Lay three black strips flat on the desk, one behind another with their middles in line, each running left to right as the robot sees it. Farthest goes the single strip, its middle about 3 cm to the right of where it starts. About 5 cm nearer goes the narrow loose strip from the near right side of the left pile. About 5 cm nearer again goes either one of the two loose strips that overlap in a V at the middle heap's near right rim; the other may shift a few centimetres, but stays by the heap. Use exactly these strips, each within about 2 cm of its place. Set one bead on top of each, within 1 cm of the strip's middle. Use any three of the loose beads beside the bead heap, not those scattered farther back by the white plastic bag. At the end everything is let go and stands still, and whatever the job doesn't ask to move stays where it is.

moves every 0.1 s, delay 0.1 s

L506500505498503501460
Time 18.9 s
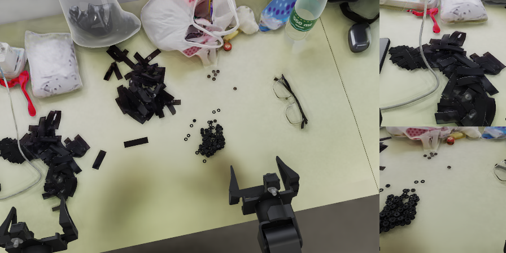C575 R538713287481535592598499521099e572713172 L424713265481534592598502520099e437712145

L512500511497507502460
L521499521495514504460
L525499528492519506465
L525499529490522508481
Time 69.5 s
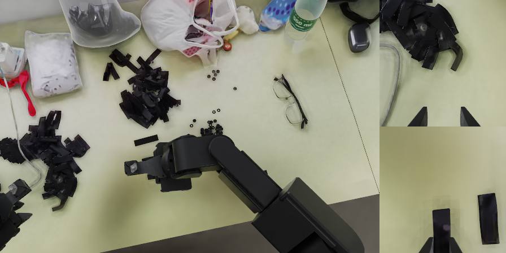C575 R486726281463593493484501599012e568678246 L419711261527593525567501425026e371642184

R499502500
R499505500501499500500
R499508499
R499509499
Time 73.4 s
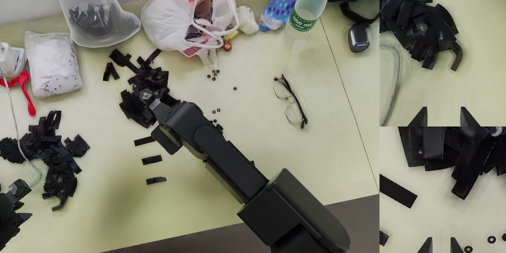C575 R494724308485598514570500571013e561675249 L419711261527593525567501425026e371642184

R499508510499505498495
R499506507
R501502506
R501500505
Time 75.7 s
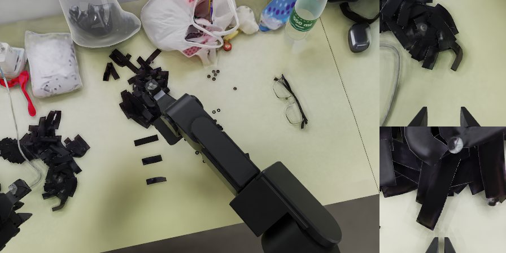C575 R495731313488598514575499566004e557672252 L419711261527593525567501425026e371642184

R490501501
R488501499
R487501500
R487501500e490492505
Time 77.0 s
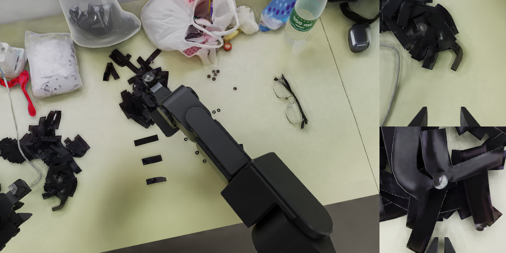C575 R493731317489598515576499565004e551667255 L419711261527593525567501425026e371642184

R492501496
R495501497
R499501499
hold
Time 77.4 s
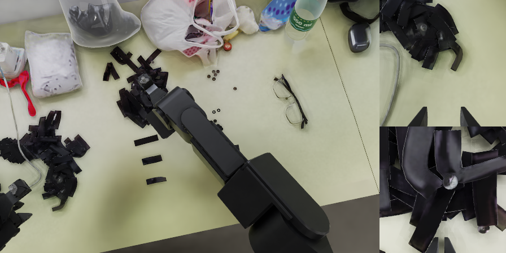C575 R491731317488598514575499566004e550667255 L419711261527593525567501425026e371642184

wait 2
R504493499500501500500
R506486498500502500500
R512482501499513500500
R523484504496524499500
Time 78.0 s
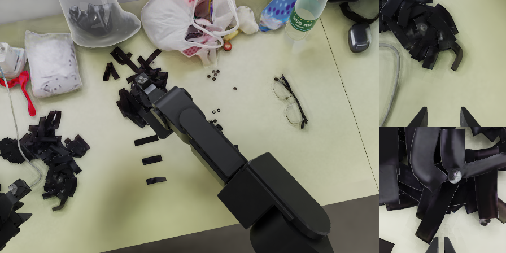C575 R491728316490599513578499563004e551667255 L419711261527593525567501425026e371642184

R526492503495527499517
R525498503495527499517
R524501502494527499510
R522501501494527499500e499494503
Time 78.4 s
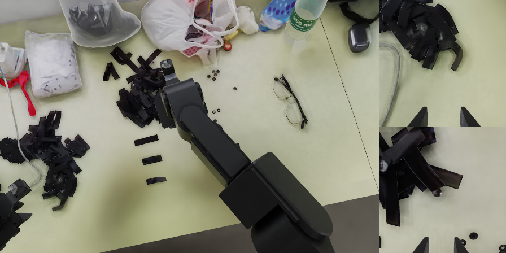C575 R499724317496599509596501529020e552667254 L419711261527593525567501425026e371642184

R519504501494524498500e497492504
R519504504496520497500
R513502507499512498500
R505503505500504500500
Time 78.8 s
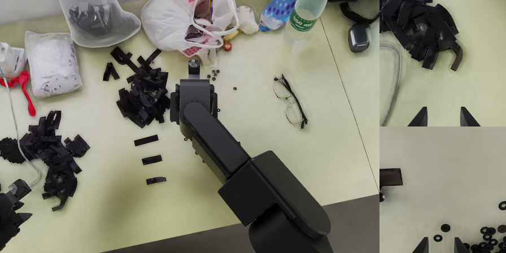C575 R506727316500600501600500498020e551666255 L419711261527593525567501425026e371642184

R501503503
R500502502
R501500502e500494503
R501499502e500493503
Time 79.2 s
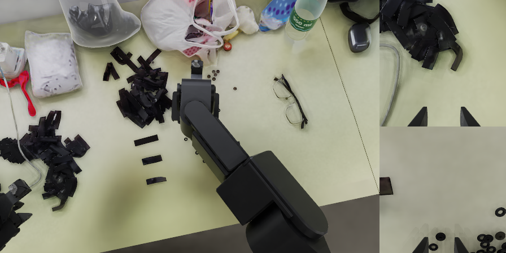C575 R506729316499600501600501496020e550666255 L419711261527593525567501425026e371642184

R507496506
R507494507
R507495506
R507496506
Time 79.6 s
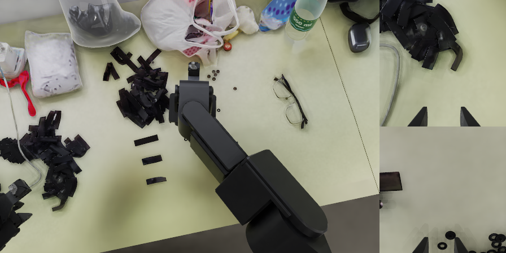C575 R504730315498600500600502497020e549665255 L419711261527593525567501425026e371642184

R506496505
R506497504
R505500502
R503500501
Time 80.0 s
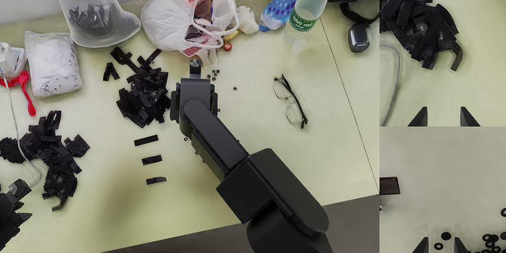C575 R506728317499600501600501496020e549665256 L419711261527593525567501425026e371642184

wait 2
R501503498
R502505497
R502506496
R501508496
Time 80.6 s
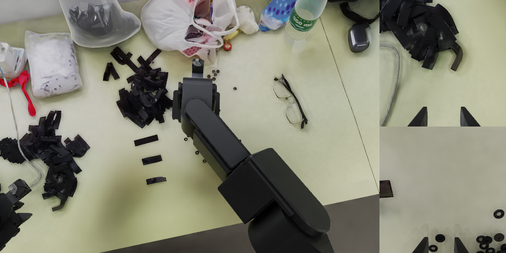C575 R507728317500600502600501496020e550665256 L419711261527593525567501425026e371642184

R499510496
R498510494e499500500
R497509493e499499500
R500505496
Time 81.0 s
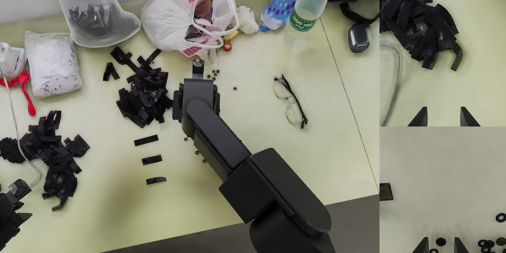C575 R506730317499600502600502496020e550665256 L419711261527593525567501425026e371642184

R502504497
R501504497
R501504497
R500502498
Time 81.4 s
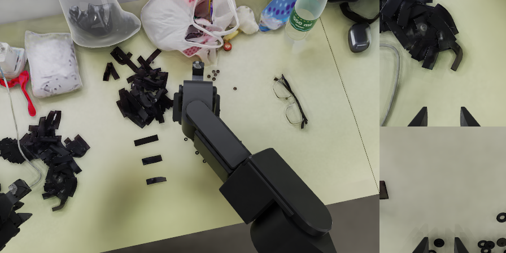C575 R507730316499600502600501496020e550664256 L419711261527593525567501425026e371642184

R499501498
hold
hold
R500502499
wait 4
R500503499
R500502499
R499502499
R499502499
R499508499
R499509499
R499508497
R498504497
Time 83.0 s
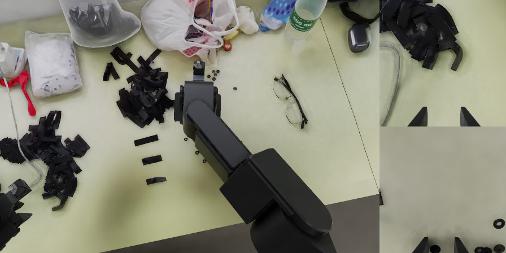C575 R507731317500600503600500496020e550665256 L419711261527593525567501425026e371642184

R498502496
R498501497
R498500497499501500495
R498501497499500500495
R496501498499499500495
R496502498499499500495
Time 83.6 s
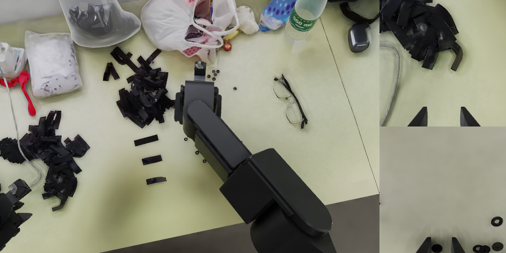C575 R508731317500600503600500495016e550665256 L419711261527593525567501425026e371642184

R497501499500500500495
R497501499500500500495
R496501498500499500495
R496501498
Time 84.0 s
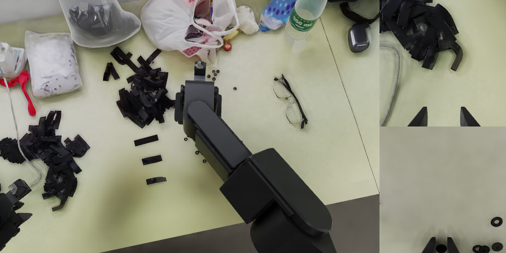C575 R508731317500600502600500495008e550664256 L419711261527593525567501425026e371642184

R497501498
R497501498
R496501498
R496501498
R496501498
R496500498
R497500498
R500500500
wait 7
R500492500
R500483500500498500500
R493476491501489500500
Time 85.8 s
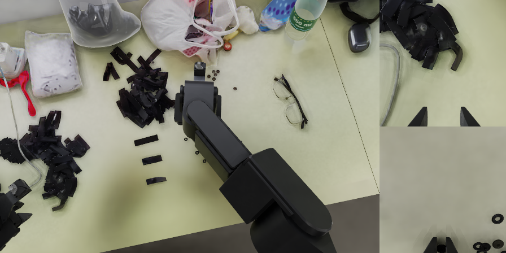C575 R507731316500600501600500496007e551664256 L419711261527593525567501425026e371642184

R490471485502481500500
R486480476503475500500
R481491469502472500500e520494502
R478497465501470500500e515491504
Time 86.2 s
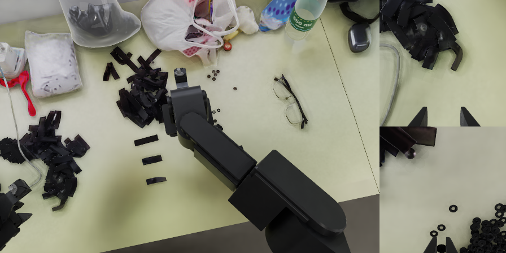C575 R501724307500600500597500523007e556664256 L419711261527593525567501425026e371642184

R483493471503470499500
R481489474503472501500
R480491471502472500500
R480493471501475500500e499482508
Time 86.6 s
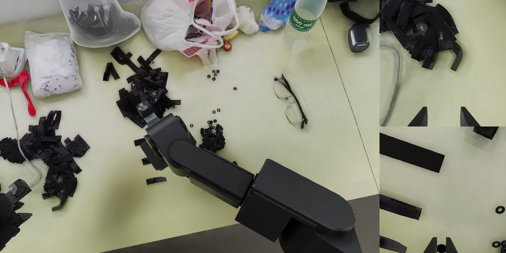C575 R491725292500600500579500561007e559663256 L419711261527593525567501425026e371642184

R481494473501479501500e496479510
R490493486504485499500
R493494494503492500500
R496500498502496500500
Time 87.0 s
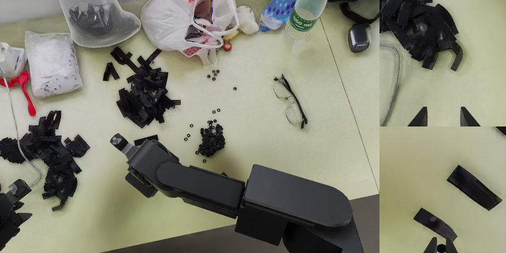C575 R484726280500600498561501579007e557660258 L419711261527593525567501425026e371642184

R498503501e496485506
R498501503e495482507
R502497508503499498500
R498490511503500501500
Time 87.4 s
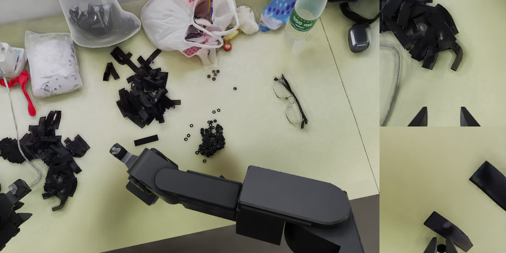C575 R484730277501600498559501581007e555658259 L419711261527593525567501425026e371642184

R498492507
R498492507
R498492507
R498492507
R498492507
R498492507
R499495504
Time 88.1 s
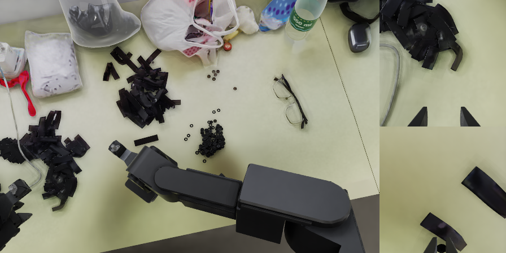C575 R484729279500600499559501581007e555657259 L419711261527593525567501425026e371642184

R500498502
hold
hold
R500502501
R500505501
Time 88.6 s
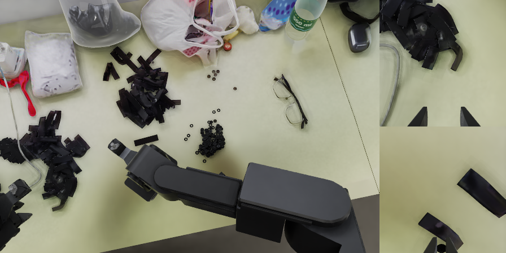C575 R484728280500600500559500581007e555656259 L419711261527593525567501425026e371642184

R500507501
R500508498e495494502
R500507497e496494502
R503503499
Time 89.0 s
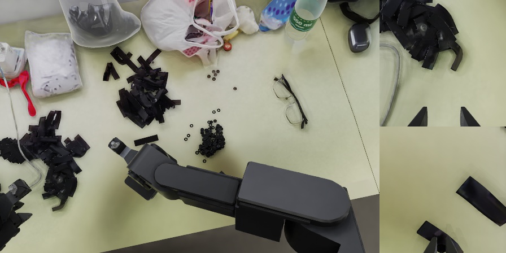C575 R483730280499600499559501581007e555656260 L419711261527593525567501425026e371642184

hold
hold
R500500501500500500515
R500499501501500500515
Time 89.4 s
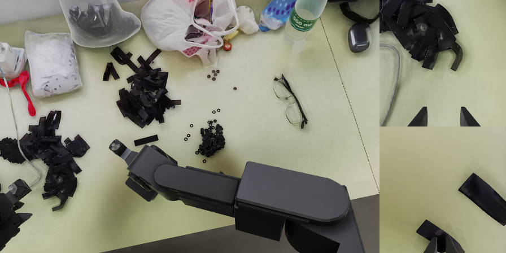C575 R484730280500600499559501581008e554655260 L419711261527593525567501425026e371642184

R500500501501500500511
hold
hold
hold
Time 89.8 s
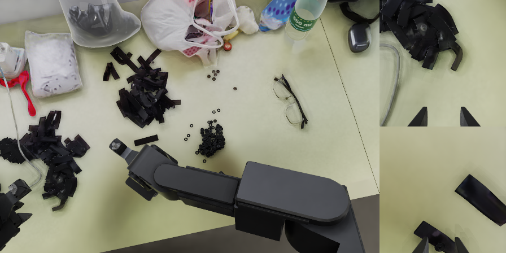C575 R484730280500600500559500581020e554655260 L419711261527593525567501425026e371642184

R500492499500501500500
R500485500500503500500
R510480504500512500500
R521480507500520501500e519487503
R530489508499525501500e525490502
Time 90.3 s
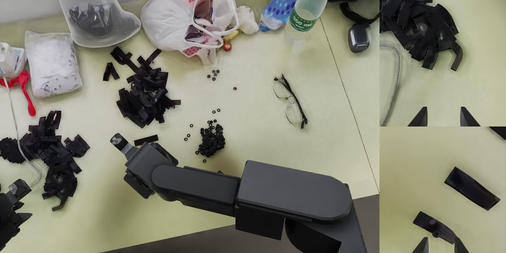C575 R485724281499600499572501570020e556653261 L419711261527593525567501425026e371642184

R537495512501526499500
R533502507499526500500
R528502504498526502500
R530506501497526501500
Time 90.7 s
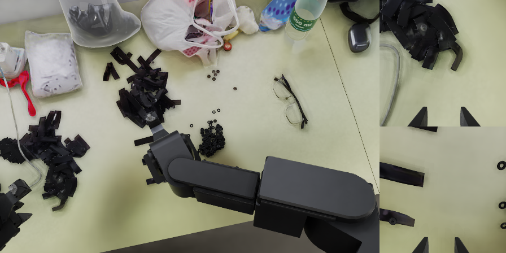C575 R496721287501600503591498542020e563651261 L419711261527593525567501425026e371642184

R533509501497526501500e520507495
R533508503498525501500e520506494
R535507506499523499500
R526512503498516500500
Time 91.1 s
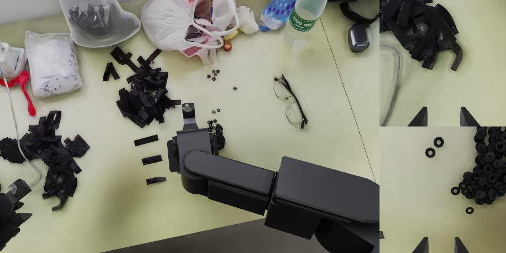C575 R507721290501600502600499507020e568653259 L419711261527593525567501425026e371642184

R520518499498510500500
R513519497497506500500
R511517497497504500500
R510514498498503500500
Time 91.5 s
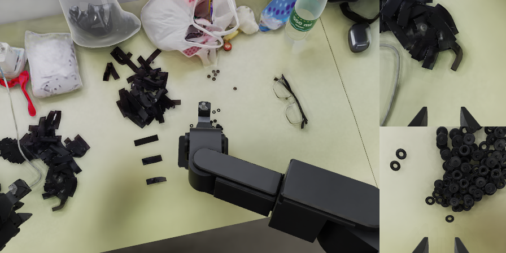C575 R511724291500600502600500497020e571656258 L419711261527593525567501425026e371642184

R508512496
R507510495
R507509496
R507508496
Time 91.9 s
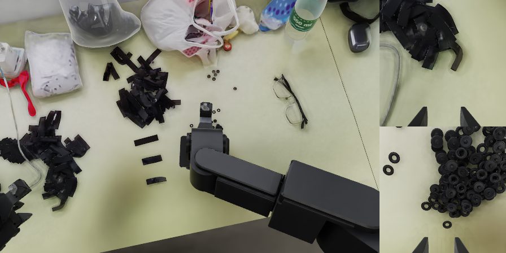C575 R511726291500600502600500496020e571657257 L419711261527593525567501425026e371642184

R507508496
R507508496
R507507496
R507506497
R505503499
R502501500
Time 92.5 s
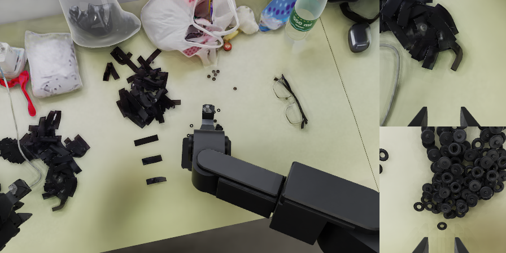C575 R512728290500600501600500495020e572658257 L419711261527593525567501425026e371642184

hold
hold
R500502499500504500500
R499504499500509500500
R496507498499506500500
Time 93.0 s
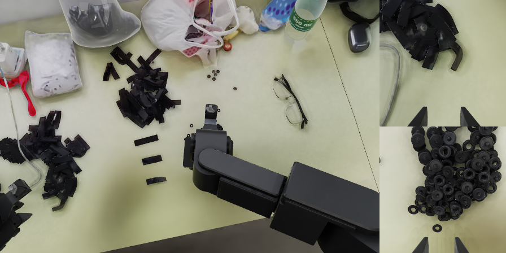C575 R514728290500600501600500490020e572659256 L419711261527593525567501425026e371642184

R493507498
R490505498
R490502497
R491501497
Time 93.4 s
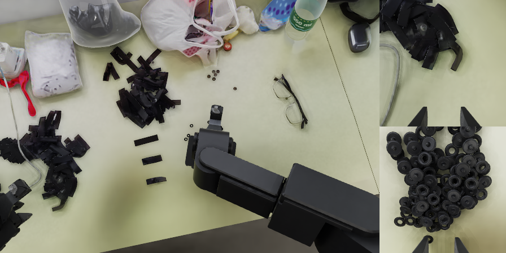C575 R515731290501600500599499486020e572661256 L419711261527593525567501425026e371642184

R491500498
R491500498
R491500497
R491499497
R492500498
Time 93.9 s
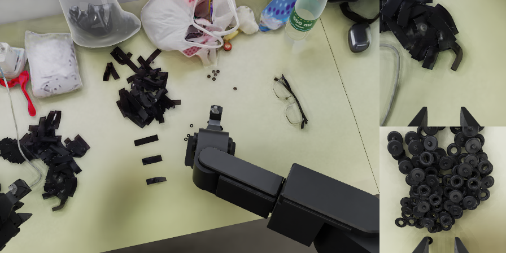C575 R514731290501600500599499486020e571661256 L419711261527593525567501425026e371642184

R496500499
hold
hold
hold
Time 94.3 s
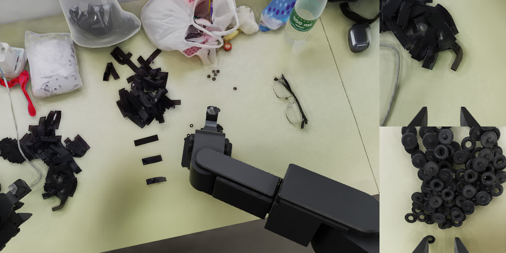C575 R513731290500600500599500487020e570661256 L419711261527593525567501425026e371642184

hold
R500501500
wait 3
R500507500
R500509500
R501508498
R502508496
R503507496
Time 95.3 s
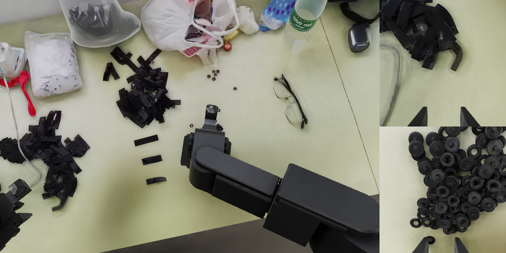C575 R512731291499600501599501487020e570662256 L419711261527593525567501425026e371642184

R503506496
R503506496499501499495
R503506496499501499495
R503506496499500499495
R504506496499500499495
R504506496499500499495
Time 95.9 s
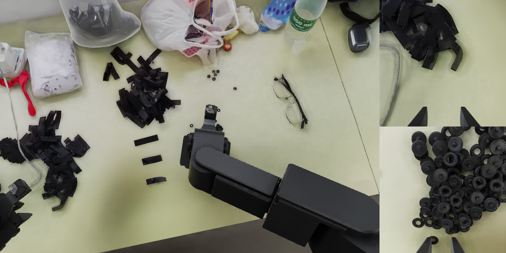C575 R511731291499600501599501487014e570662255 L419711261527593525567501425026e371642184

R504506496499501499495
R504506496499501499495
R504506496
R504506496
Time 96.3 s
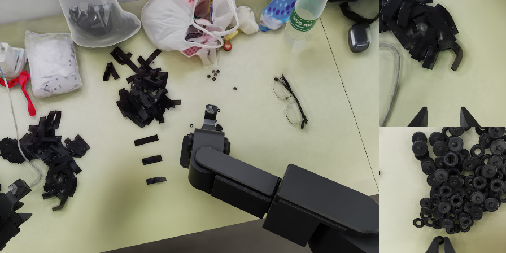C575 R511731291499600502599502486004e570662255 L419711261527593525567501425026e371642184

R504506496
R504506496
R504506496
R504505496
R504505496
R504505496
R504505496
R500500500500500500500
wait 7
R500499500
R500497500
R500495500500500500518
R500493500500500500518
R500491502501499500512
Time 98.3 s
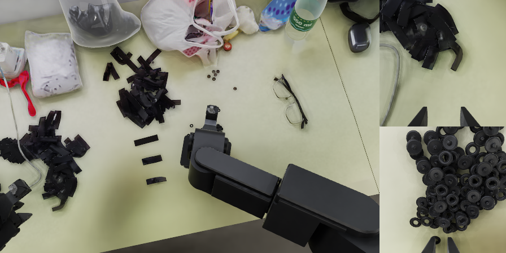C575 R512731291499600501599501485014e570662255 L419711261527593525567501425026e371642184

R500488503
R500489503
R500491504
R501491506
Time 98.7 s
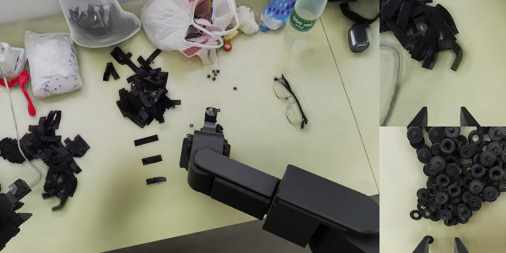C575 R511731289499600500599501485020e570662256 L419711261527593525567501425026e371642184

R501491506
R502492506
R503495504
R503498502
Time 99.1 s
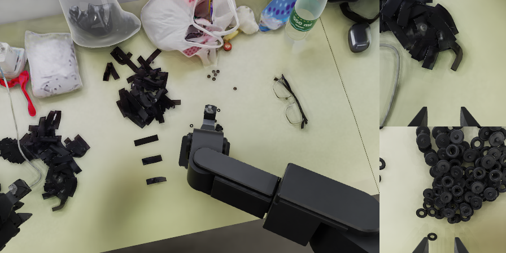C575 R511729290499600501599501486020e570661256 L419711261527593525567501425026e371642184

hold
hold
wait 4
R499493501
R499485502
